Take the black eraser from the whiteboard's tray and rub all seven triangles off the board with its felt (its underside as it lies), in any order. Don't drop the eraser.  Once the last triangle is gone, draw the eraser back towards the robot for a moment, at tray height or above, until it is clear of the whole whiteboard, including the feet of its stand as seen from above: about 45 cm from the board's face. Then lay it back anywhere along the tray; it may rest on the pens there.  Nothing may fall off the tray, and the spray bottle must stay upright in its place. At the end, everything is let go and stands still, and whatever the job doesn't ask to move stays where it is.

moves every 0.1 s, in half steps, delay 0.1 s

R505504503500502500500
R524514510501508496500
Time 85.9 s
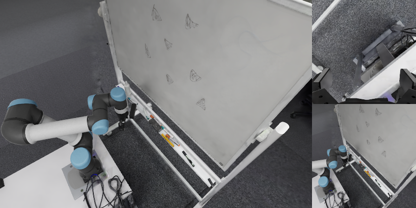C552 R449757401498600499490498401085

R552530524503516495500
R583552540506528491500
R609578557509538488500
R629602575512548487500
R640624588516556486500
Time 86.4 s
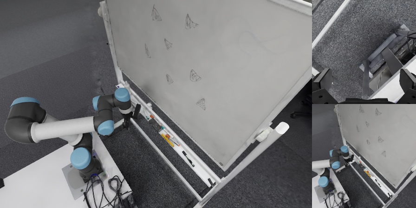C552 R458761405503600501480501402085

R644640599519562484500
R638654606522566485500
R627662608524566486500
R610664607526566488500
R591662602527562491500
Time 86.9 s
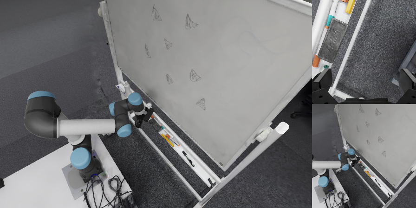C552 R480781420513599508451514414085

R571652593527556493500
R551636582524550494500
R534614567521540497500
R520586549515530498500
R508560531510518501500
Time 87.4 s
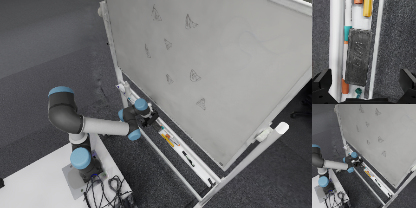C552 R491799432521596516431526433085

R501538519506510502500
R497524510
R495516505
R493512502
R494512500
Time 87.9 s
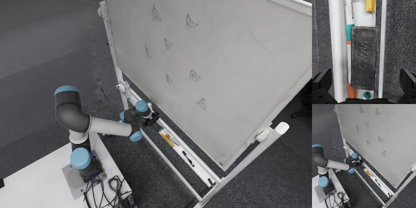C552 R493806436523595518426530440085

R494510500
R496508501
R498504501
hold
hold
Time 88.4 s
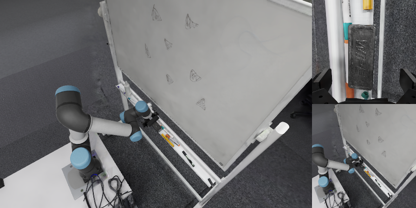C552 R492807436522596518426529440085

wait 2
R506508502498502501495
R509516506495502505495
R512526509492502508491
R515532512491502510491
R517536513491504512491
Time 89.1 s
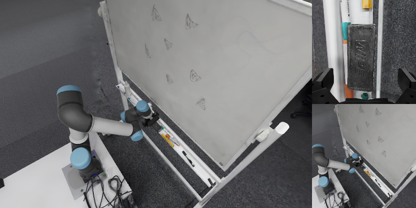C552 R493809437521596517425527440080

R519536513489504512491
R519538513489504512491
R519538513489504512491
R518540511491502510493
R516540510491502510493
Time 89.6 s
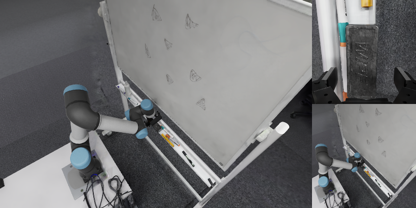C552 R495815439515598511422518440069

R514542508494502507500
R511540507495502505500
R509532504
R507530504
R508528502
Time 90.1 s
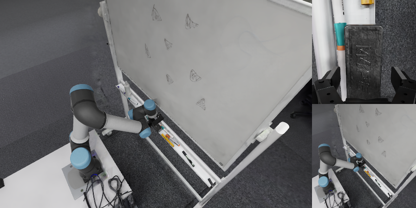C552 R496821440511599508421514440064

R508526502
R508526502
R508524502
R506518502
R504516501
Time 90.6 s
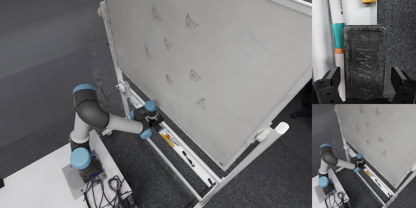C552 R497825441511599508421513440064

R504512501
R502510501500500500460
R502506499500500500460
R502504499500500500460
hold
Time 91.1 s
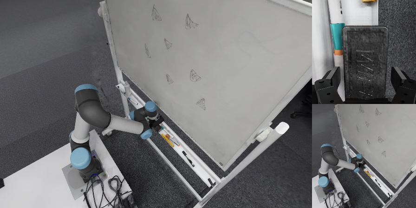C552 R497827441511599508421513440057

R502502499500500500460
R502500499500500500460
R501500498500500500460
R501500498500500500460
hold
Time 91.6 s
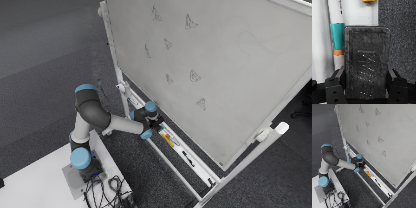C552 R498827441511599508421513440046

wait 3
R498478499503500495490
R497456497507500489490
R496456499507500489490
R498460499506500491490
R498470499505500495490
R499480502
R501484502
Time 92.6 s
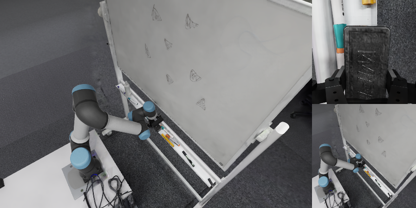C552 R497823440514599510421517441045

R501486502
R501488502
R500490500
R500494500
hold
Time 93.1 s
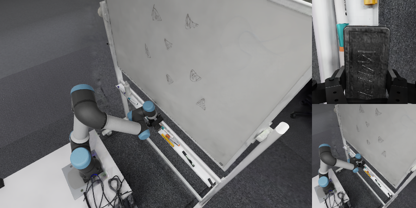C552 R497821440515598511422518441045

hold
hold
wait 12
R484476500503502488490
R468448498507502479490
R445408498512504464490
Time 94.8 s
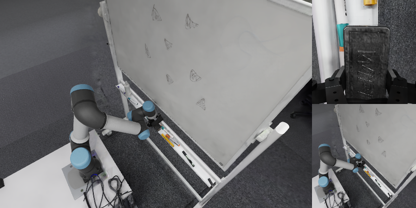C552 R497821440516598511422519441045

R428374498516506453490
R416350497521508443490
R430376498518506455490
R426370497518506453490
R422364498519506451490
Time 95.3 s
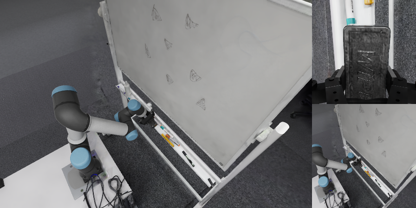C552 R487805439537591518426540445045

R414352496520508445490
R408338497522508440490
R426372497518506453490
R422368496519506451490
R420364496519506451490
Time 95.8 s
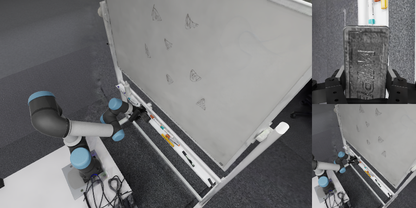C552 R476785439560577524438563453045

R412350496520508445490
R405338494523508442490
R423372494518506453490
R421368494520506454490
R417364493521506452490
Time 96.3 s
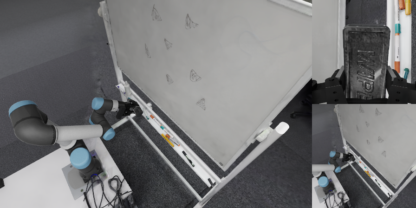C552 R465765438578556527456581461045

R411352491522508446490
R403340491523508442490
R421372492518506453490
R420370491520506454490
R416364490521506452490
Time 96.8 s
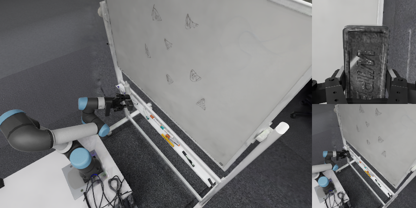C552 R453745438591531528477593471045

R409350491522506446490
R409352491522506448490
R413360492521506450490
R436398494515506465490
R456434495510504476490
